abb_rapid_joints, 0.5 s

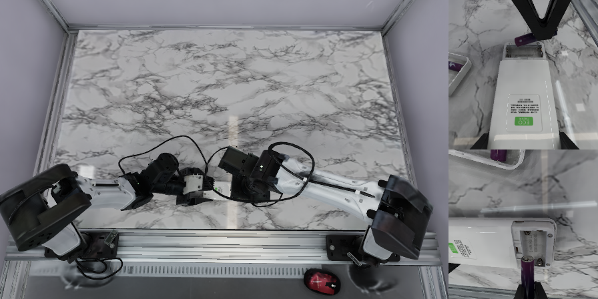R joints 63 108 76 -53 -12 69, 137 -59 51, -14 18 -97, -11 -98 -16, 9. L joints -52 105 31 35 33 23, 160 41 13, -3 -85 -53, -100 3 0, 55. Camera 20 -7 863, 30 0 -95, 1 -100 0
T_ROB_R: MoveAbsJ [63.0,108.2,76.2,-52.7,-12.0,68.7], vmax, fine, tool0;
T_ROB_R: g_MoveTo 9.1;
T_ROB_L: MoveAbsJ [-51.9,105.5,31.0,35.4,33.0,23.1], vmax, fine, tool0;
T_ROB_L: g_MoveTo 54.9;

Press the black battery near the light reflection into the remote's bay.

T_ROB_R: MoveAbsJ [62.0,110.0,73.6,-48.5,-13.2,67.8], vmax, fine, tool0;
T_ROB_R: g_MoveTo 3.6;
T_ROB_L: g_MoveTo 49.2;
